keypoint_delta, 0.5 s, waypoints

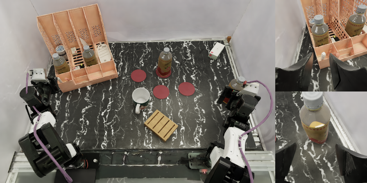R 430 816 441, 36 36 86, 92 3 -40, 91. L -437 748 527, -3 7 100, 100 6 3, 34. Camera 938, -3 86 51, 100 3 0

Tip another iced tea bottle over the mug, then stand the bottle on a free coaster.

R502497502506498499497493503 L500500500496500500505500500
